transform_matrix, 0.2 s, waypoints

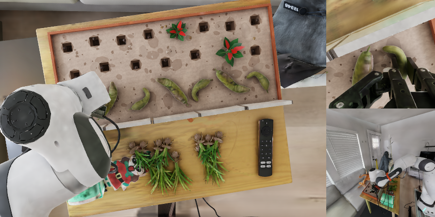R 567 263 47, 0 0 -100, 26 97 0, 18. Camera 602 102 777, -6 -5 -100, 0 -100 5
matrix: -0.966 0.257 -0.004 0.567 0.257 0.966 -0.002 0.263 0.003 -0.003 -1.000 0.047; gripper: 0.018

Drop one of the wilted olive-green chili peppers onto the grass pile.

gripper: 0.000
